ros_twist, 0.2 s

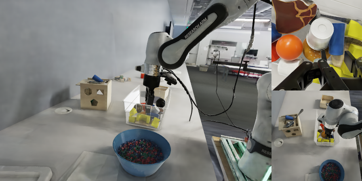R 470 -69 62, 4 0 -100, -28 96 -1, 38. Camera 355 626 359, 24 -93 -29, -96 -27 8

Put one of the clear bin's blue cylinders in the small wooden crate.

twist: {linear: {x: -0.006, y: 0.001, z: -0.023}, angular: {x: 0.00, y: 0.00, z: 0.00}}
gripper: {position: 0.038}
